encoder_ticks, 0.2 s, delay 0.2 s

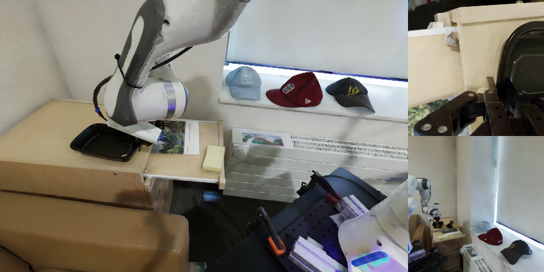R joints 30 45 -3 -108 30 167 43, 607 296 31, 20 19 -96, 67 68 28, 12. Camera 81 410 506, 62 -46 -64, -55 -83 7
2391,2565,2019,817,2391,3953,2536,12

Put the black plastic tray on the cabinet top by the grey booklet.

2393,2563,2018,813,2390,3952,2536,0
